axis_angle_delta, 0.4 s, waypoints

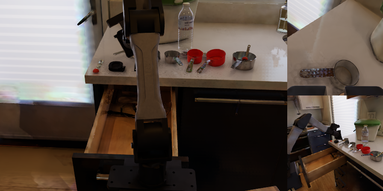R 610 103 39, 84 26 -49, 45 -83 34, 1. Camera -543 -15 553, 85 5 -52, 6 -100 0

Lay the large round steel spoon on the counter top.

position: 0.4 0.5 -1.3; rotation: 0.60 0.66 -0.45 1.2; gripper: 2.0
